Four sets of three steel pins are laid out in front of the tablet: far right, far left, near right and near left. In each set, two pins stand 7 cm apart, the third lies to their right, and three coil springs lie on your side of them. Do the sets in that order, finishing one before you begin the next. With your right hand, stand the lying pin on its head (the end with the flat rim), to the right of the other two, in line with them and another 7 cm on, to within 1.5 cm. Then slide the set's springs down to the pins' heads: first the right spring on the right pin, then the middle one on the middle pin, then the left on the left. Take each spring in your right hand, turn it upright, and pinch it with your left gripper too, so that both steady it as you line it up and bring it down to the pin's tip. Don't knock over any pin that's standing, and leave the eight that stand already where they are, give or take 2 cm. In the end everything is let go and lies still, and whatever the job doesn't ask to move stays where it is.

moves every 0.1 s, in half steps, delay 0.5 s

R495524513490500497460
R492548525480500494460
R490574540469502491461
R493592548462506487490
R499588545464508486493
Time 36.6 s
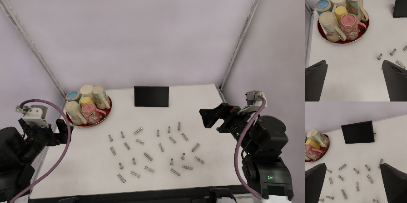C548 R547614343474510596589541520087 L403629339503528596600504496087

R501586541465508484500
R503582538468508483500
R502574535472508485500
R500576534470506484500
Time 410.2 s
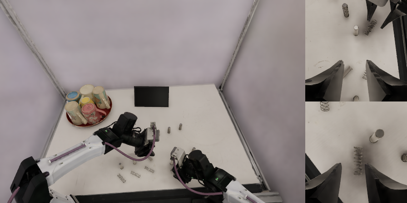C548 R519704319436566540557506582039 L495675334583556496497498400036

R489482517511500506500
R492486511506500505500
R495492506
hold
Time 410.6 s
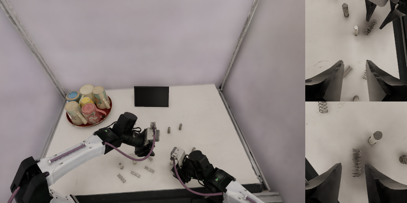C548 R518704319436565541557504582039 L495675334583556496497498400036

hold
hold
hold
R501514498
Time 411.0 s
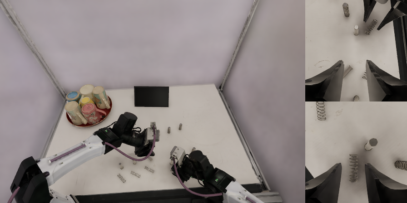C548 R517703322435561545558501582039 L495676334583556497497498400036

R501528498
R501540498
R498546499
R497536501
R495526504
R495514506
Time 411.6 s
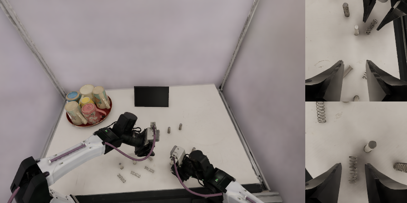C548 R517703322434560546558501582039 L495676334583556497497498400036

R493508505
R496508503502500501492
R497508501502500501492
R498508499500500500489
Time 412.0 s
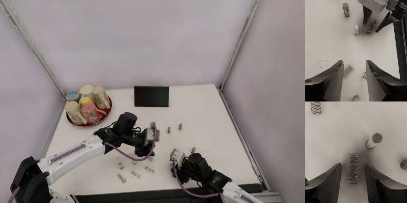C548 R518710322435561545558501582039 L495676334583556497497498400036

R500508500500500500494
R501508498498500499491
R501508498498500499494
R502508496498500499476
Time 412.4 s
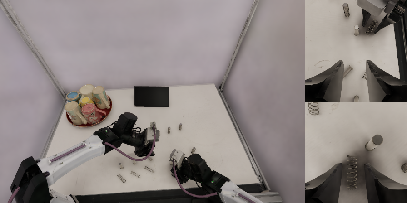C548 R517711322434560546558501582034 L495675334583556497497499400036

R502508496498500499479
R502506496498500499487
R504506497498500499488
R504506497498500499488
